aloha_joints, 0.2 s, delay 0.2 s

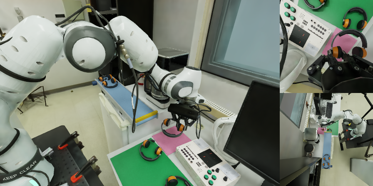R joints -23 47 4 -87 -6 133 -29, 659 -241 149, -2 -2 -100, -25 97 -1, 35. Camera 106 -503 697, 59 64 -50, 73 -68 -1
[-0.404, 0.829, 0.072, -1.514, -0.109, 2.320, -0.499, 0.40]

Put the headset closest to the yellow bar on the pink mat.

[-0.385, 0.948, 0.079, -1.398, -0.091, 2.329, -0.471, 0.00]
